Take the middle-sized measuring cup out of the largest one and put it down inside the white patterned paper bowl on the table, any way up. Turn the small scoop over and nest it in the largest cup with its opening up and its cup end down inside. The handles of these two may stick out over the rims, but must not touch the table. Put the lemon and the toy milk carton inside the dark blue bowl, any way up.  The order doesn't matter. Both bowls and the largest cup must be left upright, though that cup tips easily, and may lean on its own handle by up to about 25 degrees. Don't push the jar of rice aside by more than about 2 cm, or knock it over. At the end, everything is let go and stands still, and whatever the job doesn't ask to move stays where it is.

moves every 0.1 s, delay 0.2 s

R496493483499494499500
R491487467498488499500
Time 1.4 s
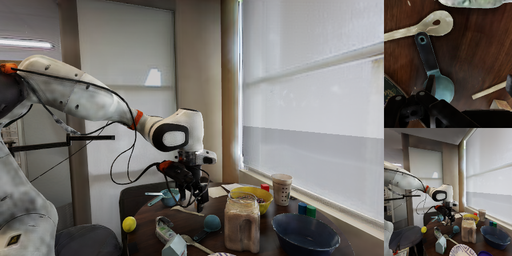C504 R498584412499599510435492576089e396489350

R484484442496479498500
R478483423495474497500
R474485415495472497500
R470488415495471497500
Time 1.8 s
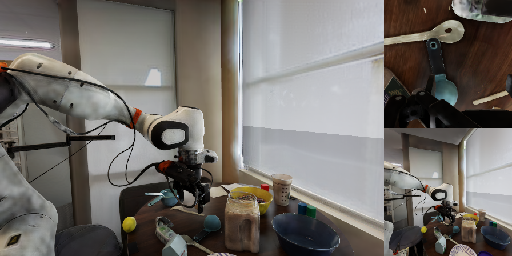C504 R497582404498600508426494567089e393490347

R472491427496474497500
R475493438496477497500
R480496456497483498500
R484498468498487498500
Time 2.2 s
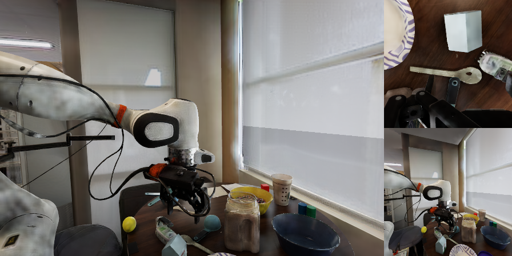C504 R492579381498600502411498546089e381493339

R489499480498492499500
R493500486498495499500
R495500490499497499500
R496500491
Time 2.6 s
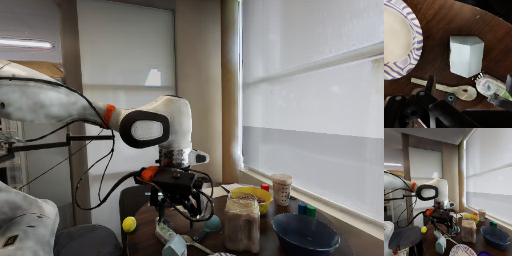C504 R489578373499600501406499535089e375496335

R496500491
R496500491
R496500492
R497500495
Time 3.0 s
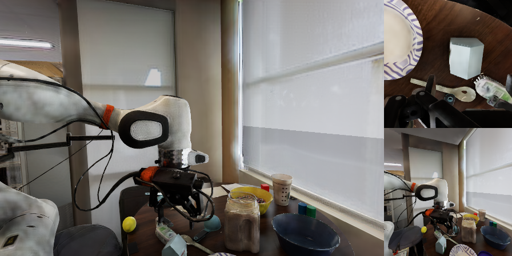C504 R488578372500600501406499534089e375496335

R498500497
hold
hold
hold
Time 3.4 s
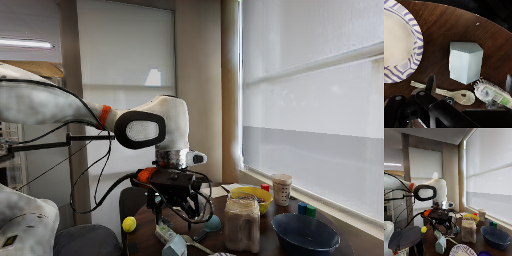C504 R487578370500600500406500533089e373497334

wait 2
R501514503499503501493
R500528505499506501493
R501538505500507500492
R503543505500506500500
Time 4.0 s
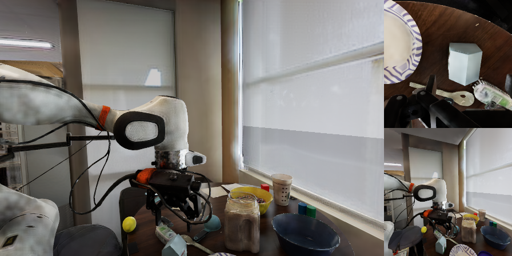C504 R487579370500600500406500533085e373497334

R504539504500505499500
R505533503500504499500
R506524502500503499500
R506516501500503498500
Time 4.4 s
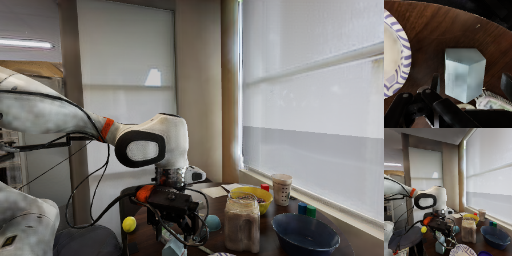C504 R486590371499600500407499536079e375496336

R507509501500503498500
R507505501500503498500
R506503501500503498460
R506503501500503498460
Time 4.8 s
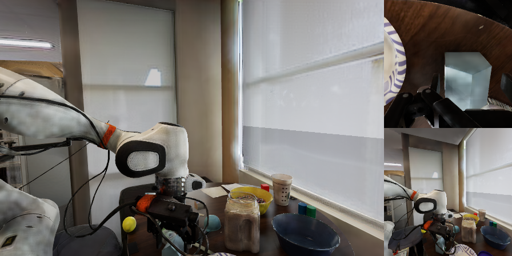C504 R486595371498600500407498536079e376495336

R506503501500503498460
R506502501500503498460
R505502501499503499460
R503502501499502500460
